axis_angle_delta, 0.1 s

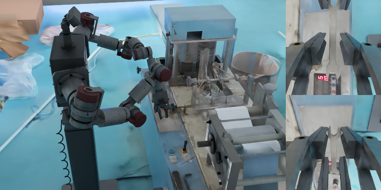R 438 -72 87, 18 10 -98, -98 2 -18, 22. L 440 -4 84, 15 -47 -87, -98 0 -17, 23. Camera 115 -1553 1267, 11 82 -56, 99 -14 0

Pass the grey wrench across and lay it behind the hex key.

right position: 0.0 -0.8 0.0; rotation: 0.16 0.98 0.15 0.1; gripper: 0.0
left position: 0.0 0.5 0.3; gripper: 6.4
